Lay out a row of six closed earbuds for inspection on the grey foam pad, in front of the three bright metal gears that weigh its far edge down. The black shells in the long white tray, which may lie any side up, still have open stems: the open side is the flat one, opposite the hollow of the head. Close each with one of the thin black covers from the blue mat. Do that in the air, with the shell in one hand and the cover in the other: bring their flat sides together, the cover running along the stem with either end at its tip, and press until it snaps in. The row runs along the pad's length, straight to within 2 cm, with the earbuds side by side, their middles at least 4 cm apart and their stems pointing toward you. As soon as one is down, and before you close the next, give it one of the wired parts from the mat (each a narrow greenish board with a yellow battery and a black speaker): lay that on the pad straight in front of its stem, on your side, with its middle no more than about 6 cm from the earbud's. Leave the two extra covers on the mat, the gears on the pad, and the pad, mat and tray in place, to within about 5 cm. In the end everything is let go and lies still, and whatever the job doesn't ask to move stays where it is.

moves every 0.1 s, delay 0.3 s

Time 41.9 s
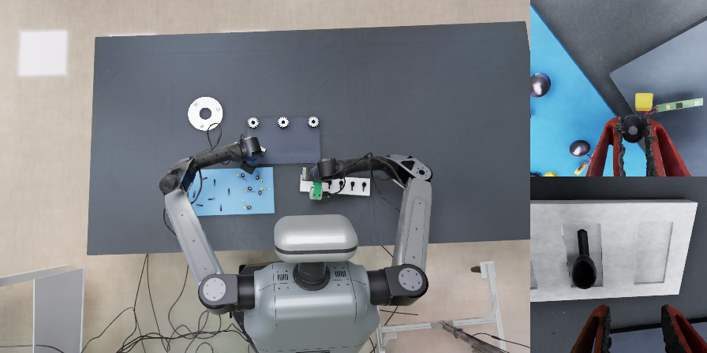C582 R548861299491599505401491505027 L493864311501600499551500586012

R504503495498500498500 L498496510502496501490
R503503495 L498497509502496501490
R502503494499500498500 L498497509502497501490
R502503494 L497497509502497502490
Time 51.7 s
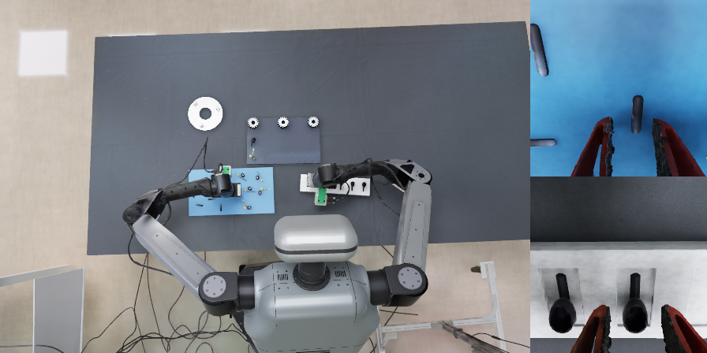C582 R554866294500600501400500507027 L467867282499600500600501504022

R501503501 L501503502
R500503500 L501504502
R500502500 L501504502
L501502502
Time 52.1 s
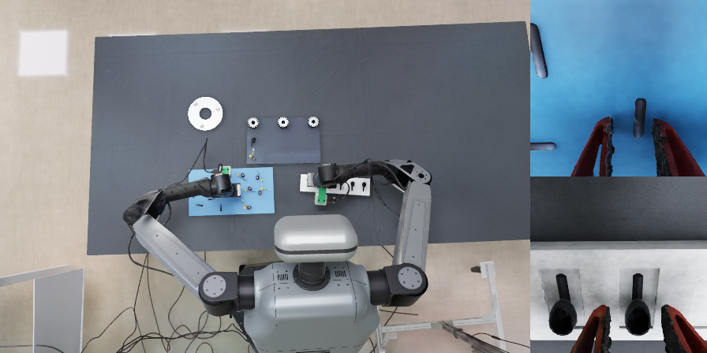C582 R555867294501600501400500507027 L467868282499600500600501505022

L501501502
L501501502
L501502502
L501502502
L500501502
L500501502
L501501502
L501501502
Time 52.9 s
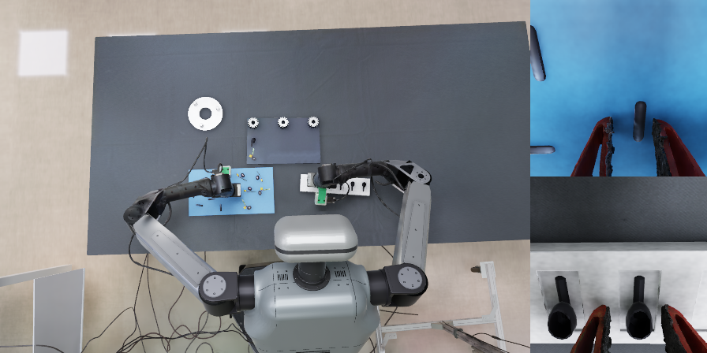C582 R555867294501600501400500507027 L467869282499600500600501504022

L500501502
L501501501
L500501501
L500501502
R500500500500501500495 L500501501501500499495
R500500500500501500495 L500500500501500499495
R500500500500500500490 L499500499500500500490
R500500500500500500490 L500500499500500500491
R500500500500500500491 L500500498500500500493
R500500500500500500493 L500500497499500500495
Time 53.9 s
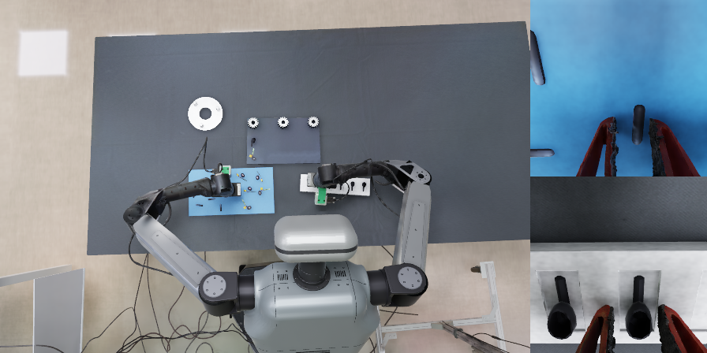C582 R555867294501600501400500507020 L467869283500600501600500505015

R500500500500500500494 L500500497499500500495
R500500500500500500495 L501500497499500500495
R500500500500500500495 L501500498
R500500500500500500505 L500500498
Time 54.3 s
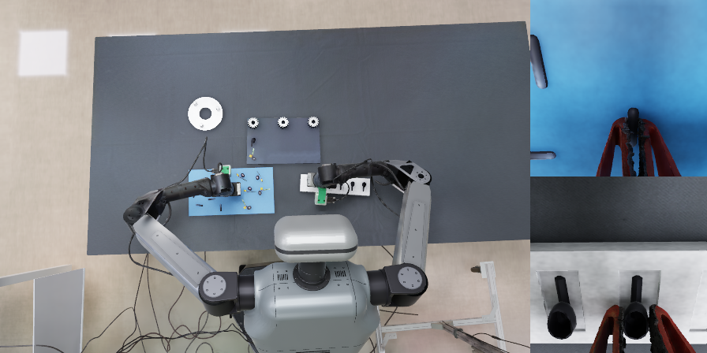C582 R555867294501600501400500507014 L467869284500600501600500505005

L500500498500500500505
L500500498
hold
hold
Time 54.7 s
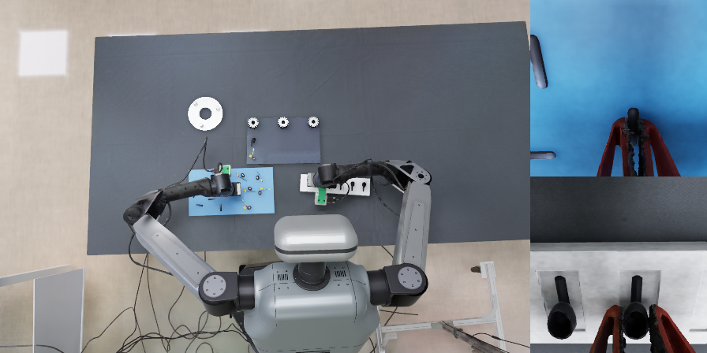C582 R555867294501600501400500507014 L467869284500600501600500505005

R500495500500500500490 L500495499500500500490
R499489500 L500489500
R497486501500503503490 L503485503500504496496
R494485504500505507490 L504482508502507493496
R493487504499508510490 L504482512504509490496
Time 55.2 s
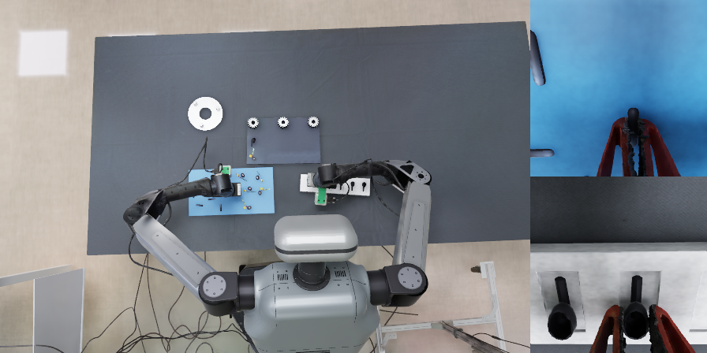C582 R555867294501600500400501508013 L468868282500600499600500505005

R495488505499511512490 L504483512504511489496
R494489505499512513490 L505485512504511488496
R494490504498512512490 L505486513505511488496
R493492504497512512490 L505487513505510488496
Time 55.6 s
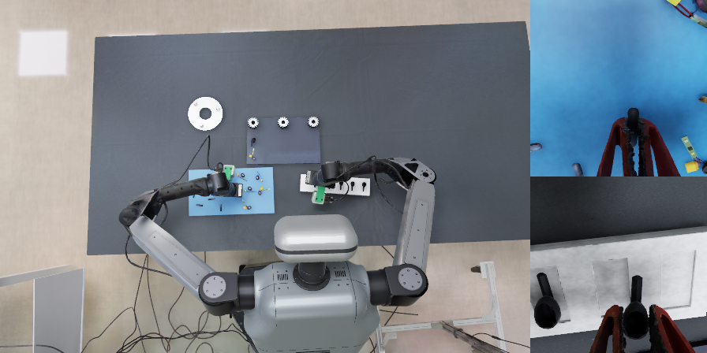C582 R550862295484599500404485521013 L472863283517599500598483487005

R492492505496511513490 L505489514506509488496
R492493505496511513490 L506490514507509488496
R492494506496512512490 L506490513506510488496
R492495505495512512490 L506491513506510489496
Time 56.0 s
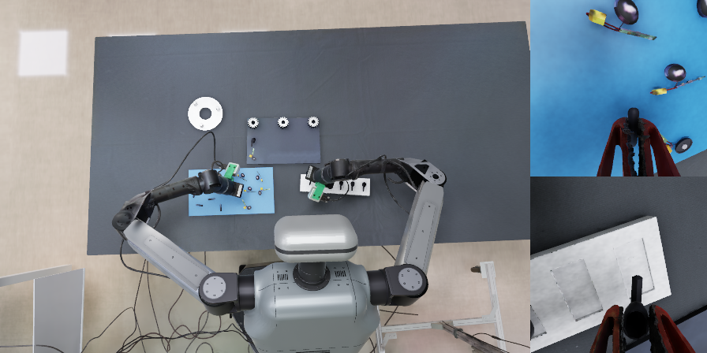C582 R545859296465594499413468538013 L478859286536593501589466468005

R492496506494511513490 L506491514507509489496
R493498505493511513490 L507491513508509488496
R493498505492511512490 L507492512508508488496
R492498504491510512490 L507493511508508488496
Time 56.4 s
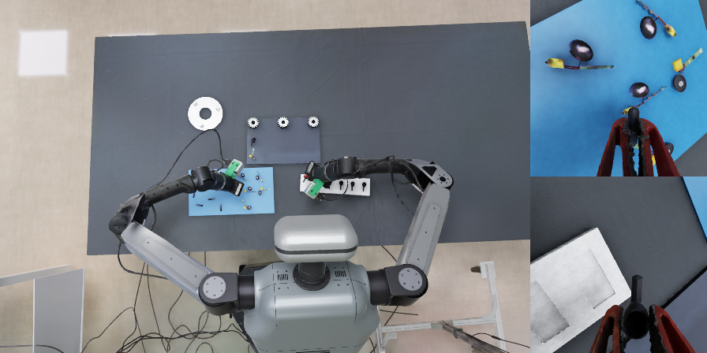C582 R540856298450586499426457552013 L482857289550587501576456452005

R492498505491510512490 L507493511509508488496
R492498505491510512490 L507493511509507488496
R492498504491510512490 L507494510509507488496
R492498504490509512490 L508494511509507488496
